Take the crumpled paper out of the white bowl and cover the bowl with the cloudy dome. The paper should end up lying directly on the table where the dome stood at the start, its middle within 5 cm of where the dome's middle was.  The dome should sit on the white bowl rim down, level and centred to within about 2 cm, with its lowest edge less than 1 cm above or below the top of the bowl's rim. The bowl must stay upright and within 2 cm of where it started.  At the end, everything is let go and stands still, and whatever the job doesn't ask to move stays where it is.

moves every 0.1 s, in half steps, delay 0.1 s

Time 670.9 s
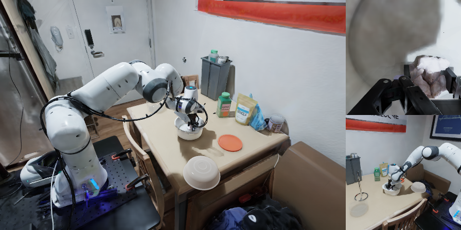C535 R533712502506599509446496584048e472579419

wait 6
R500474498
R497448496
R497416494498502500490
R493394491
R488374484499518504490
R483362478499534506490
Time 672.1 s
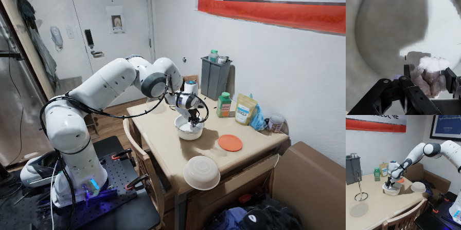C535 R534702503509599509445497583048e470572418

R471380450497548506490
R459402425497554506490
R450444402497552505490
R448476388497548505490
R448496388498544502490
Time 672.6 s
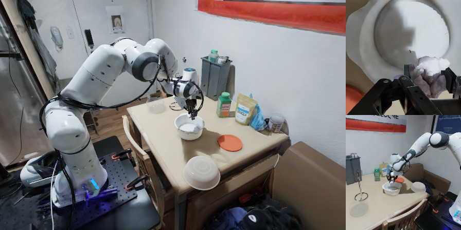C535 R531683496509599507466497594048e464554413

R461502421500532502490
R463502424502532502490
R465500424504534501490
R462498414504538499490
R471496433502530500490
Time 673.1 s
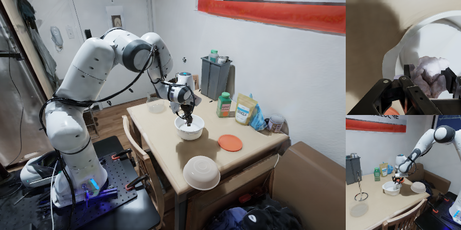C535 R524684480509599504484497599048e460545409

R468494432502530500490
R468494430502532500490
R465496420502536500490
R473496439502530500490
R471494437504530499490
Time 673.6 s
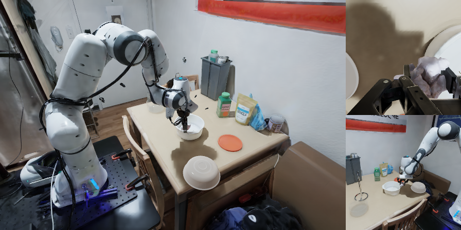C535 R518685465510600502500498600048e456539405

R469494434504534499490
R465496422502538500490
R474496441502530498490
R474504443502530498490
R474516441504534497490
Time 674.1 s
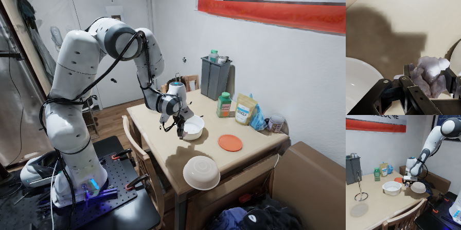C535 R513686452510600501515498599048e452534403

R474522443504534497490
R482544454502528498490
R488564471502518498490
R496574486502512498490
R504584497502510500490
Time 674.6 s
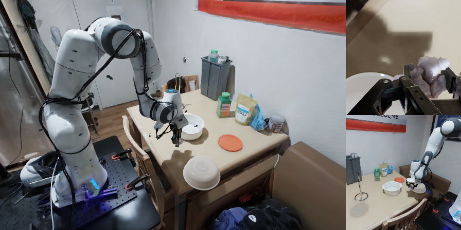C535 R507692442510599500527497596048e452535403

R510584503502508500490
R517576508502508498490
R524566513502508498490
R526556515499508496490
R526548515499506496490
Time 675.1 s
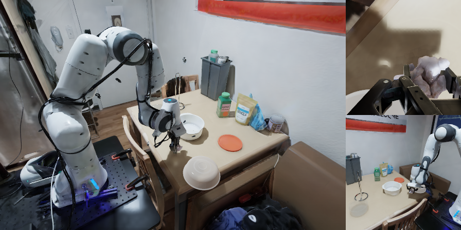C535 R505703440509600500528497596048e457542408

R526542515499506496490
R524534513501506496490
R524534513502508498490
R522534511502508498490
R522536511502508498490
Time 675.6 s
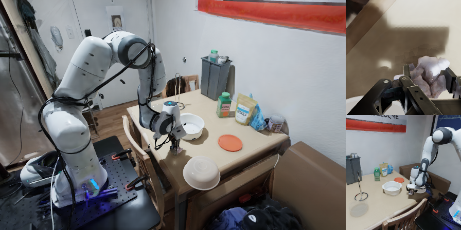C535 R505708441509600500528497596048e459545411

R522534511502508498490
R522528511502508498490
R524524511501508496490
R524518511501508496490
R521518509501508496490
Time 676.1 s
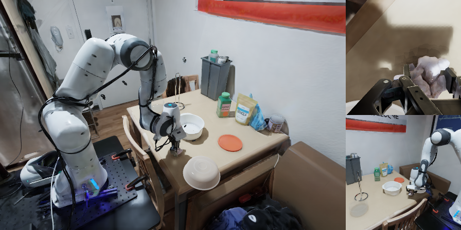C535 R505710441509600500528497596048e460548412

R521516509500508498490
R517516508500506498490
R511512507
R506508503
hold
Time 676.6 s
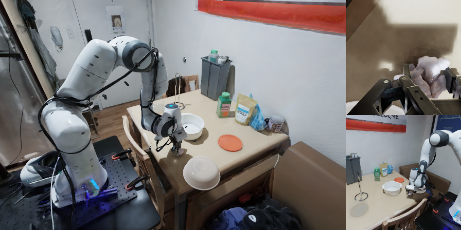C535 R508712442511599500531496595048e461550414

hold
R500496498
R498496498
R498496498
R498496498
R498496498
R498496498
R498496498
R498496498
R498496498500500500540
R498496498500500500540
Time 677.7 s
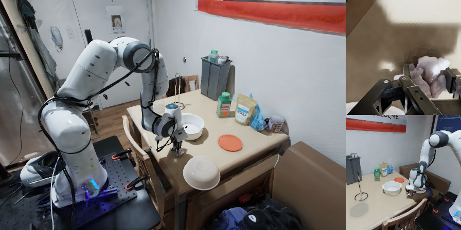C535 R508713442511599500531497595048e461551414

R498496498500500500540
R498496498500500500532
R498496498500500500522
R498496498500500500513
R498496498
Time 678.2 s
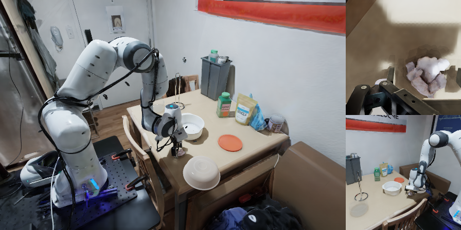C535 R508713442511599500531497595087e461550414

R498496498
hold
hold
hold
hold
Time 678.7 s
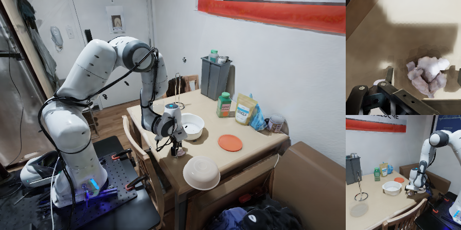C535 R508712442511599500531496595088e460549413

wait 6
R500474500
R500446500
R498402500512494500500
R496366499522490501500
R494356489533486504500
R499382478527488502500
R500398470526486500500
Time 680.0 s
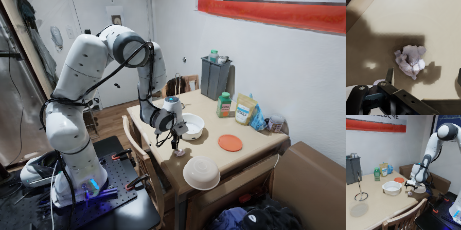C535 R509696445511599512529485595088e459539400

R497422478522486499500
R499440476524486501500
R509452475524488499500
R519458463526486498500
R524462466526488496500
